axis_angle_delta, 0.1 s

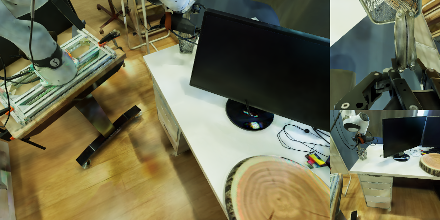R 564 -258 217, 69 26 -67, -35 94 0, 31. Camera -67 -695 733, 33 31 -89, 67 -74 -1

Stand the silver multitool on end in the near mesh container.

position: 0.0 0.0 -0.3; rotation: -0.42 0.91 -0.08 0.1; gripper: 0.0
